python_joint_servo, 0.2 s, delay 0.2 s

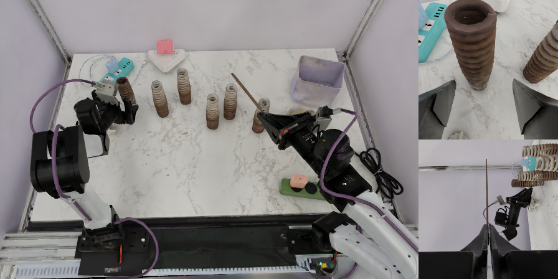R joints 29 40 31 8 -2 90, 246 -113 301, 85 53 -2, -1 -1 -100, 3. L joints 12 98 34 48 29 7, 433 320 93, 93 -29 -23, -29 -96 2, 75. Camera -184 15 936, 49 1 -87, 2 -100 -1
right.servo_j([0.505, 0.693, 0.535, 0.131, -0.031, 1.571])
right.gripper.move(0.003)
left.servo_j([0.216, 1.709, 0.599, 0.840, 0.499, 0.119])
left.gripper.move(0.075)

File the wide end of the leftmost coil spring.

right.gripper.move(0.000)
left.servo_j([0.159, 1.859, 0.740, 0.885, 0.405, 0.101])
left.gripper.move(0.076)
